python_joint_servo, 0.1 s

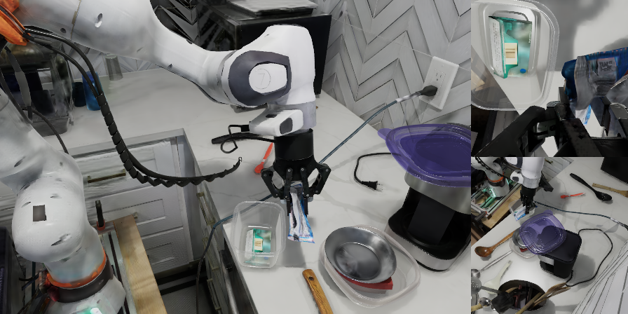R joints -3 -16 -10 -135 -25 119 117, 433 -177 122, -6 -32 -95, 89 -44 9, 30. Camera 118 -554 592, 35 74 -58, 90 -44 -2
arm.servo_j([-0.051, -0.280, -0.175, -2.362, -0.434, 2.080, 2.035])
arm.gripper.move(0.030)

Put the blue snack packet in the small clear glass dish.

arm.servo_j([-0.052, -0.342, -0.112, -2.419, -0.456, 1.979, 2.193])
arm.gripper.move(0.000)
